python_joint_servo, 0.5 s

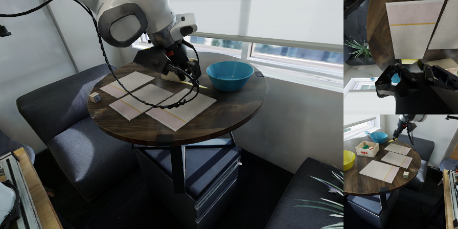R joints -11 15 -6 -120 16 158 -27, 646 -197 92, 39 -5 -92, 6 100 -3, 59. Camera 232 -584 382, 51 62 -60, 71 -69 -11
arm.servo_j([-0.188, 0.254, -0.113, -2.097, 0.271, 2.763, -0.479])
arm.gripper.move(0.059)

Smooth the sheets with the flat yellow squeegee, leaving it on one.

arm.servo_j([-0.222, 0.296, -0.067, -2.089, 0.335, 2.760, -0.576])
arm.gripper.move(0.019)
